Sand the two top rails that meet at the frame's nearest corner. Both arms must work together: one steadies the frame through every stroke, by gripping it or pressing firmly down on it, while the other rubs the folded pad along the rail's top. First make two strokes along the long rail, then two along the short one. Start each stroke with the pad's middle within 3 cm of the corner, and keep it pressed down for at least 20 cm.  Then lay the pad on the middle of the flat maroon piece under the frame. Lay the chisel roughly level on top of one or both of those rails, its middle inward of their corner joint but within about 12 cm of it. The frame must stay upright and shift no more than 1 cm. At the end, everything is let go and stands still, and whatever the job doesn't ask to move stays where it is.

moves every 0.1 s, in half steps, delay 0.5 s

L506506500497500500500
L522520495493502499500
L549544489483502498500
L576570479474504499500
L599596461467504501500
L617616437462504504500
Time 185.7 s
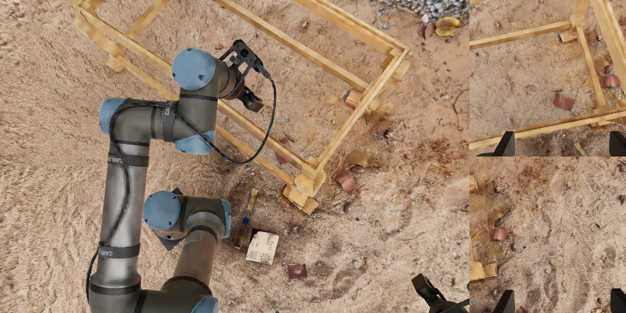C573 R612715233536589529564499423088 L506713359538587532564500423088

L629636411458504512500
L631652381457504519500
L625666349459506526500
L610674320463504531500
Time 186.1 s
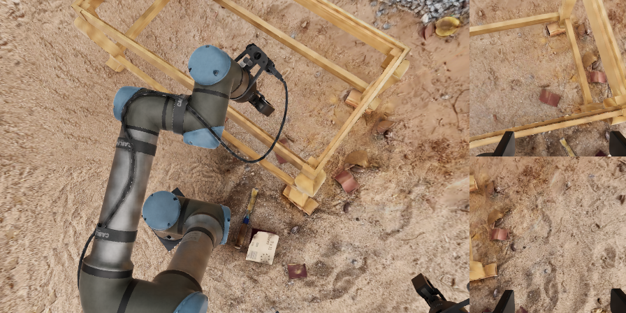C573 R612715233536589529564499423088 L514719357539589523563492423088

L587680295467504538500
L556678282475504542500
L523672277482506545500
L492660288489506543500
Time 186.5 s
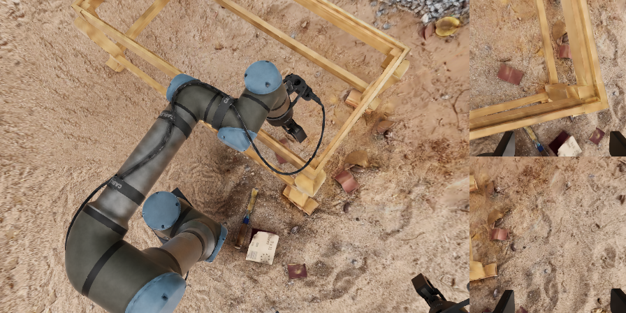C573 R612715233536589529564499423088 L539747338532595495562476425088

L468644304496506541500
L452624332501506535500
L449600363504504530500
L453574401506504521500
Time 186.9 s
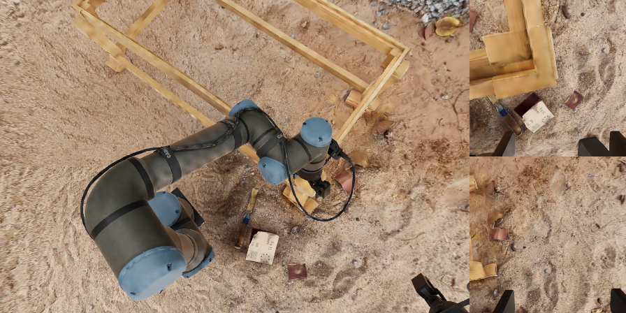C573 R612715233536589529564499423088 L554779301508597476566476429088

L467544440505502512500
L484520476503502505500
L497506495
hold
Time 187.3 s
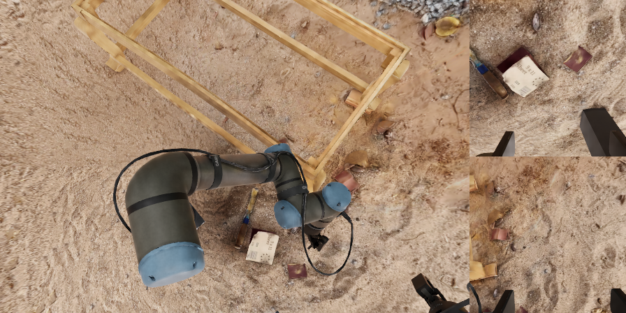C573 R612715233536589529564499423088 L549805266483595473567492427088

hold
hold
hold
L508512499501504498500
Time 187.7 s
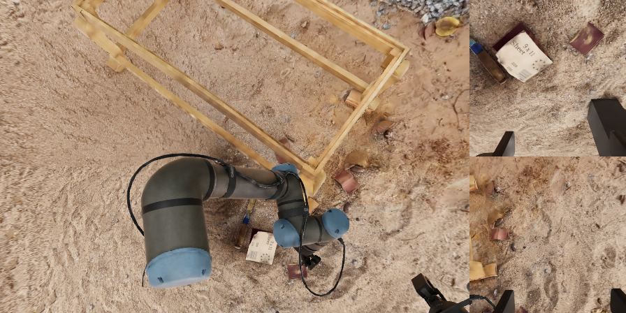C573 R612715233536589529564499423088 L543812256475594476567498426088

L531546495501514496500
L557594486503530490500
L575642475505544485500
L577678463507554482500
L568702455510556482500
L549706450510556482500
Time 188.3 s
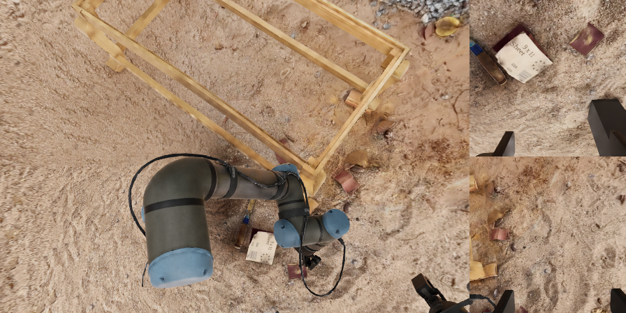C573 R612715233536589529564499423088 L544814256475594477565498424088

L528692453507550485500
L511656459505542488500
L502602473504526493500
L498544487503512497500
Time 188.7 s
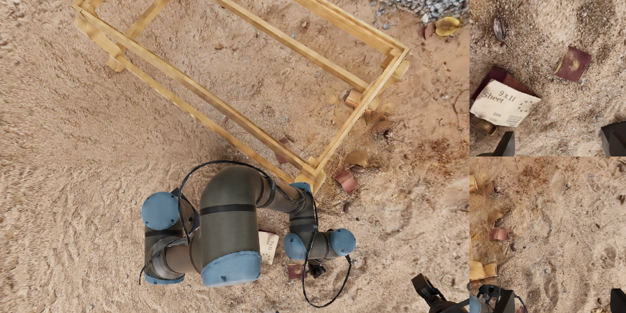C573 R612715233536589529564499423088 L556836252479596485546496411088

L500510497
hold
hold
hold
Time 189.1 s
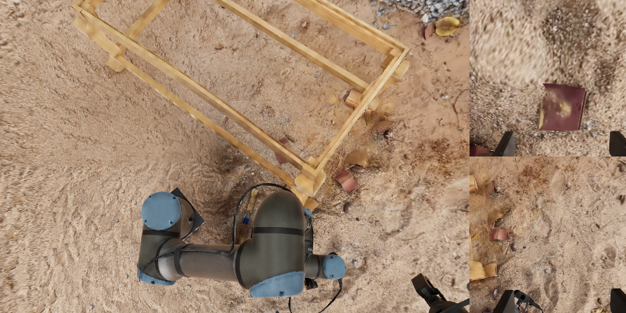C573 R612715233536589529564499423088 L562873243486599496513498401088

hold
L496520499500498497500
L490558497500498494500
L486572498498496493500
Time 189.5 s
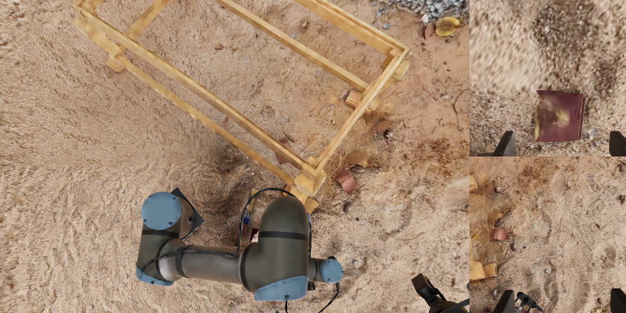C573 R612715233536589529564499423088 L563876242487599498510499400088

L489548498
L496514499
hold
hold
hold
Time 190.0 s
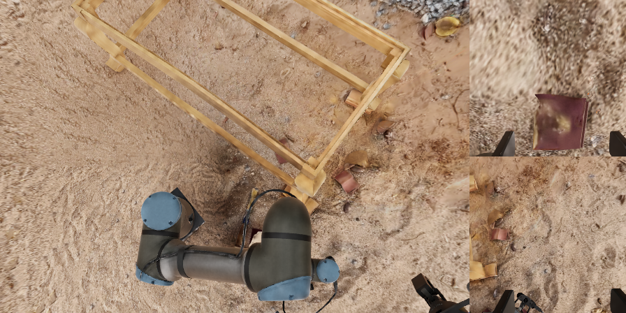C573 R612715233536589529564499423088 L562882242489599497510499401088

L499500502502500501460
L499500502502500501460
L502500501500500500460
L503498500498500499460
L501500498500500500460
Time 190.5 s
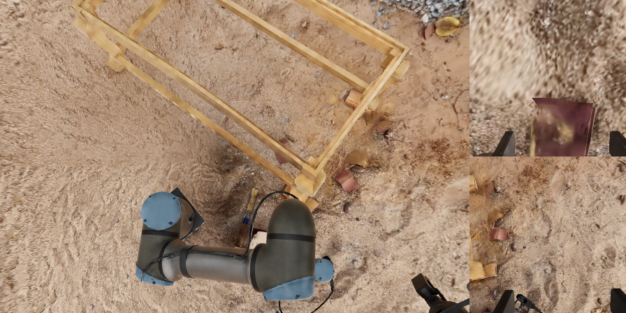C573 R612715233536589529564499423088 L561886242490599497511498401088

L499500502502500501460
L500496500500500500460
L500492500
L500482500
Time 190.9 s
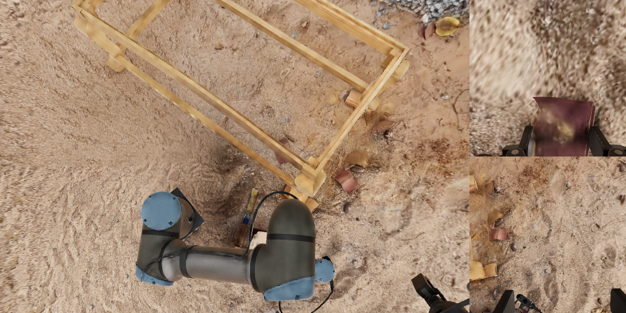C573 R612715233536589529564499423088 L561886242490599497511498401056

L503474500
L502470501
L503468500
L500480500
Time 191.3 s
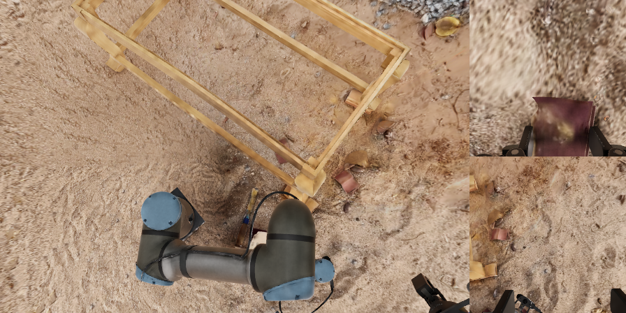C573 R612715233536589529564499423088 L561886242490599497511498401056

L501490498
hold
hold
hold
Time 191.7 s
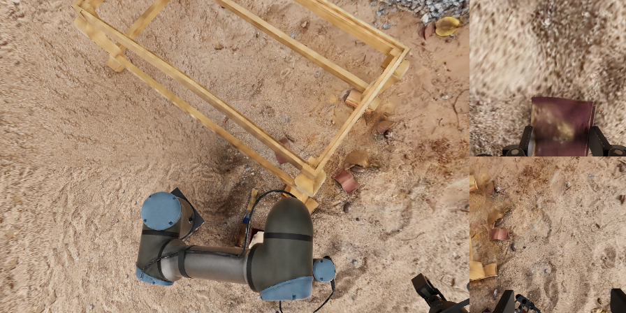C573 R612715233536589529564499423088 L561882242490599497511498401056

L507490504500502500490
L521468515500506497490
L544436535500512494490
L561400555498516493490
L571370574499522492490
L575342591501526490490
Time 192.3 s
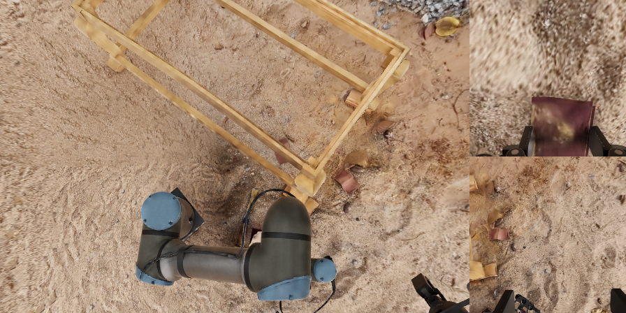C573 R612715233536589529564499423088 L561880242490599497511498401056

L570320605502530489490
L557302618502530489490
L539290626503532487490
L518286629505532488490
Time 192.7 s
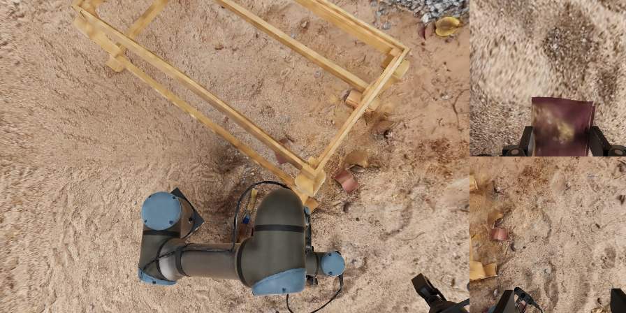C573 R612715233536589529564499423088 L568867248492600497503497400056

L498288625506534490490
L476296617508532491490
L460310605509530492490
L449328590509528492490
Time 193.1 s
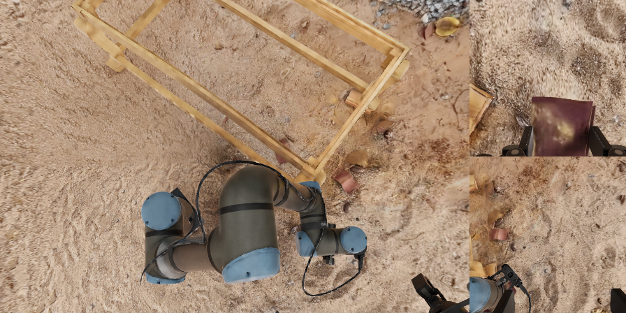C573 R612715233536589529564499423088 L579839265498600498487498401056

L445354574510524495490
L446382557508520497490
L455414540507514498490
L472446523504510498490
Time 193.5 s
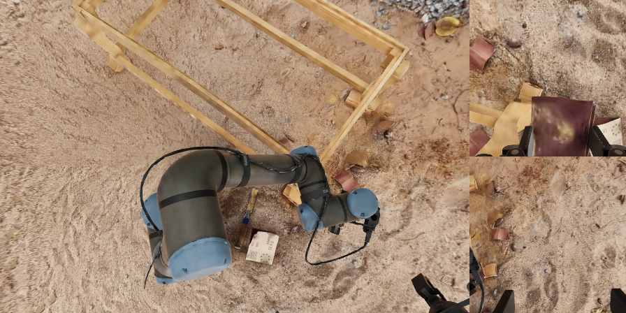C573 R612715233536589529564499423088 L579796290505600502464503407056

L488476511
L497494503
hold
hold
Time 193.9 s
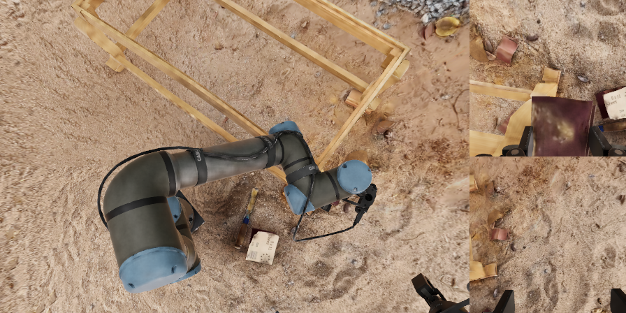C573 R612715233536589529564499423088 L569771303508599506451509413056

hold
L497502510500502500490
L487508534497508500490
L473518562494514500490
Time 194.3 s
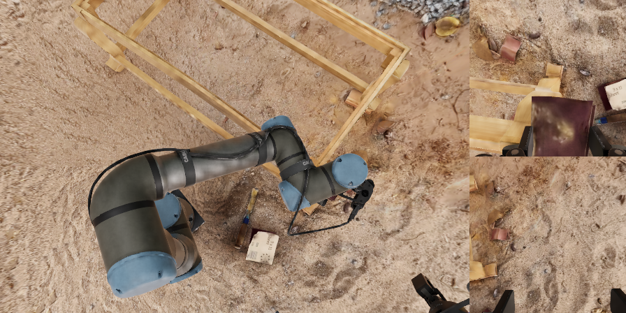C573 R612715233536589529564499423088 L567766305509599507448511415056

L463524577494518500490
L463524571494518500490
L471516549497514500490
L486508522497508500490
L496504505
hold
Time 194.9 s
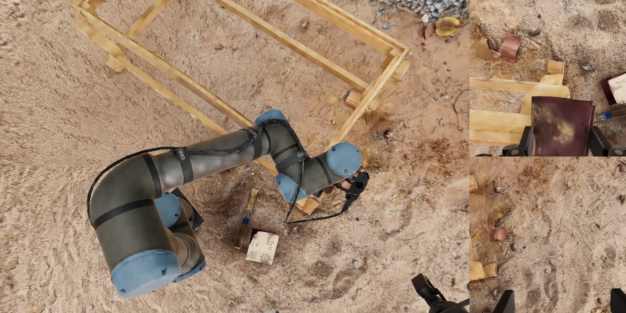C573 R612715233536589529564499423088 L564768312509599505444509418056

hold
hold
R500500506
R504500520500498503500
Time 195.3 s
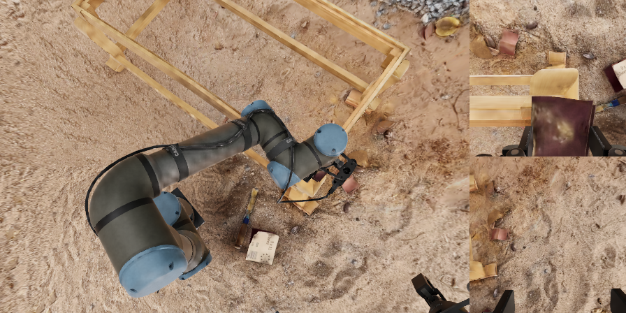C573 R612715233536589529564499423088 L559771320509600502437508422056

R508500543502496504500
R514502570503494508500
R518506592504494511500
R523512615505492515500
R526518633507490516500
R527528650507490519500
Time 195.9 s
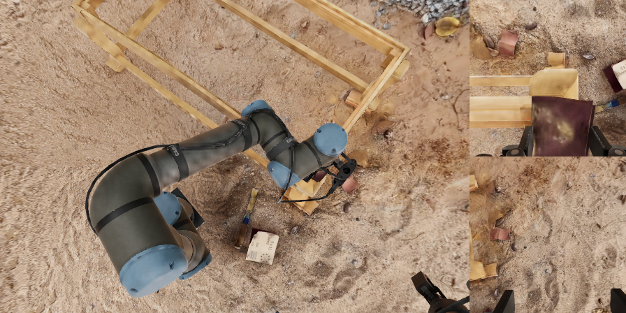C573 R612716234536589529564499423088 L559771320509600502437507423056

R529540665507488519500
R531556679507488522500
R530572689509486523500
R529588694508486525500
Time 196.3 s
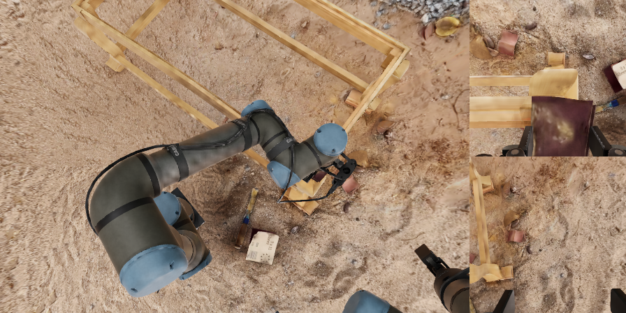C573 R616717252527591533567507426088 L559771320509600502437507423056

R525606695509486526500
R522624695509486526500
R517642689511486528500
R511658681509486526500
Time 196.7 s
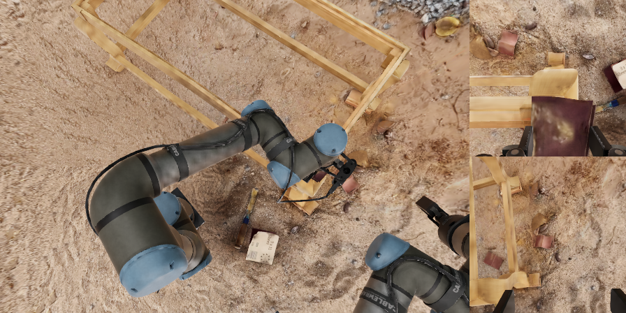C573 R621725283512591539571519432088 L559771320509600502437507423056

R504672667511488528500
R497684653509488526500
R490692637511488528500
R482698619509488526500
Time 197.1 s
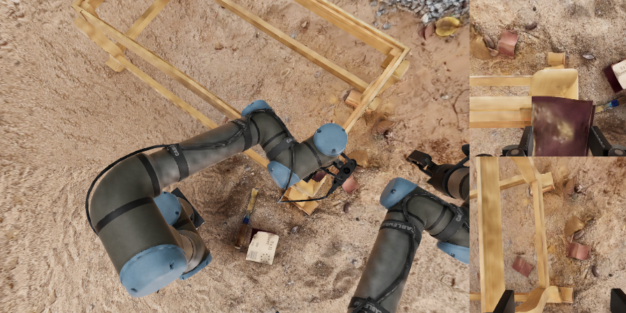C573 R626742314496590544572533439088 L559771320509600502437507423056

R476698598509488526500
R469694579508490525500
R466686561507490522500
R464676545507492519500
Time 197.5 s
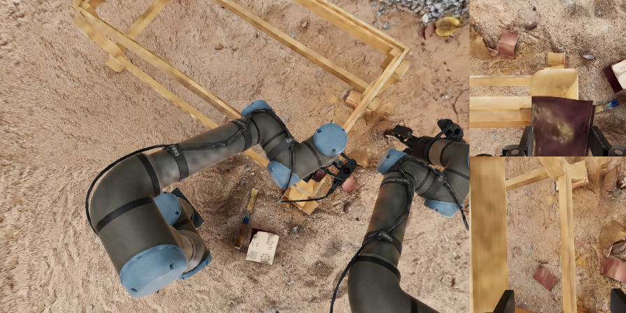C573 R627777349475584549569551449088 L559771320509600502437507423056

R463660531506492518500
R465642520506494518500
R467620511505494515500
R472598505505496512500
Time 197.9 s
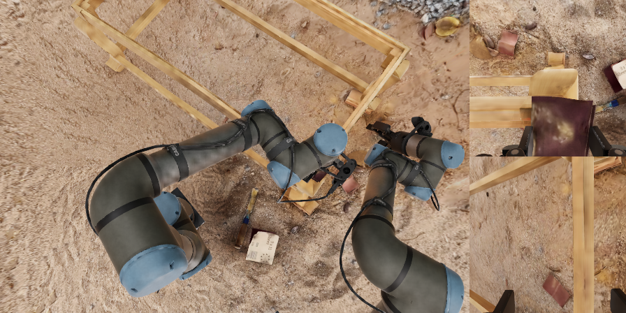C573 R622813367458575551563564457088 L559771320509600502437507423056

R477572502503496508500
R487544500
R494520500
R497506500
